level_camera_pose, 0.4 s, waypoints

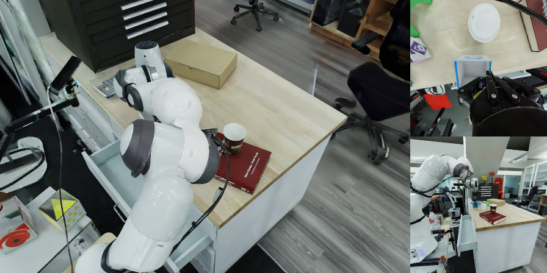R -186 895 867, 0 100 -1, 49 0 -87, 3. Camera 1017, 0 75 66, 100 0 0
R454724467500600499549500413003

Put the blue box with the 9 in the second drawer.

R426723439501600500502500400000
